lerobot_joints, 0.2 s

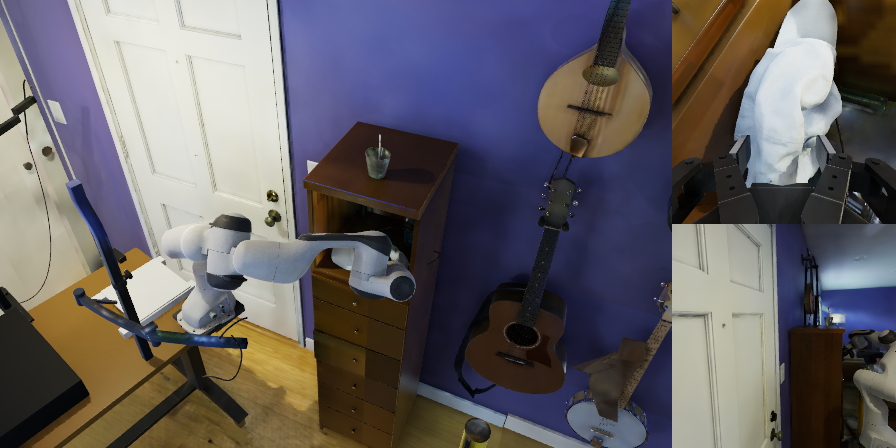R joints 57 -54 -111 -88 5 99 108, 523 334 -309, -57 61 -55, -53 24 81, 58. Camera 1179 -681 856, -50 59 -64, 77 64 -1
{"j1.pos": 57.2, "j2.pos": -54.4, "j3.pos": -111.1, "j4.pos": -88.0, "j5.pos": 5.5, "j6.pos": 98.5, "j7.pos": 108.5, "grip.pos": 68}

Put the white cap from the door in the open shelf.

{"j1.pos": 57.2, "j2.pos": -54.4, "j3.pos": -111.2, "j4.pos": -86.7, "j5.pos": 5.4, "j6.pos": 97.2, "j7.pos": 108.6, "grip.pos": 73}
